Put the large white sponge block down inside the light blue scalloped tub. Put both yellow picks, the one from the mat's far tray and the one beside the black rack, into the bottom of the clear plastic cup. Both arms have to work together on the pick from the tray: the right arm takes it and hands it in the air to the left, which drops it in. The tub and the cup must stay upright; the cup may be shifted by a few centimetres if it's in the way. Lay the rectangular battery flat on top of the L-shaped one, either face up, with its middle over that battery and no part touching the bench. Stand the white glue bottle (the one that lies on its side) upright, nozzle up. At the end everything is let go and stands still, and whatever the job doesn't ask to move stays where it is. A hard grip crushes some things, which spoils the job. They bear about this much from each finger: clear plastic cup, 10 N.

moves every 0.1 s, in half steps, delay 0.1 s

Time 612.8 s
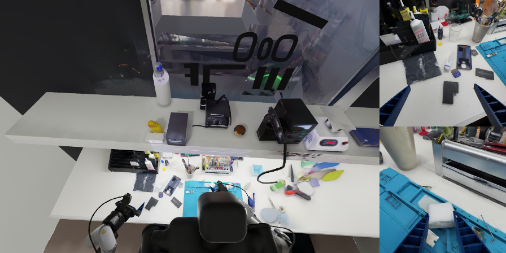C551 R546821358456556570585500553037e612753260 L416772318530559575593498464101e433745217

R500470500
R500470500
R500480500
R500492500
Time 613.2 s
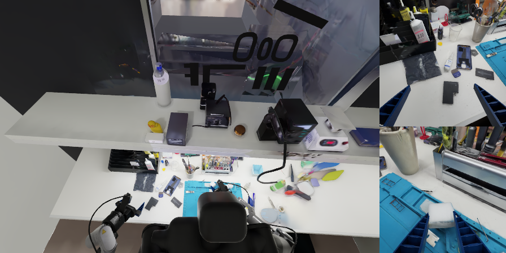C551 R545816358456556571585500553037e613752260 L416772318530559575593498464101e433745217

hold
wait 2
R502498502500502498490e498502498
R505500506501504492490e490508497
R507498513503508486490e479514494
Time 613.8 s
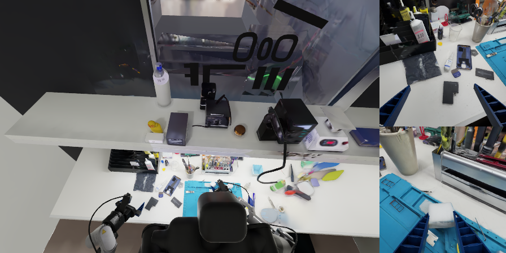C551 R546816359459557571585497552037e612752260 L416772318530559575593498464101e433745217

R516496519504512482490e469520491
R526490526508518477490e463524487
R541482528510524473490e455526486
R555472527509532471490e448528485
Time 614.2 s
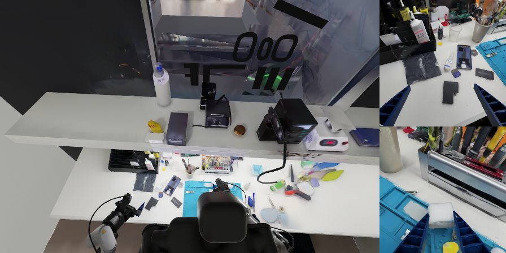C551 R553814364478559578589479540037e606756258 L416772318530559575593498464101e433745217

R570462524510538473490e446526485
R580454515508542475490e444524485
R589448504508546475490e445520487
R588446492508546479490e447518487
